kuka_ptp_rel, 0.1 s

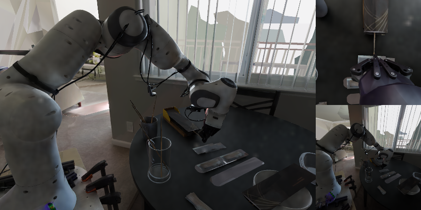R joints 20 50 -27 -94 53 131 63, 681 9 40, 6 29 -96, 99 -17 1, 0. Camera 52 -504 562, 51 76 -39, 83 -56 1

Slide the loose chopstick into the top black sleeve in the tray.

PTP_REL {A1 0.73, A2 0.18, A3 -0.34, A4 0.13, A5 -0.58, A6 0.18, A7 0.95}
GRIP(0.0)
